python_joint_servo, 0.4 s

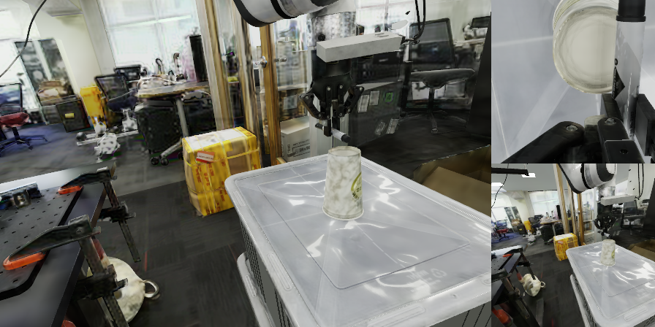R joints -35 56 43 -92 -47 128 -54, 685 2 188, 1 -2 -100, -98 17 -2, 16. Camera 345 -469 361, 26 89 -38, 94 -32 -12
arm.servo_j([-0.610, 0.973, 0.747, -1.605, -0.824, 2.242, -0.950])
arm.gripper.move(0.016)

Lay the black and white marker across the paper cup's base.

arm.servo_j([-0.648, 0.991, 0.771, -1.579, -0.817, 2.212, -1.130])
arm.gripper.move(0.005)
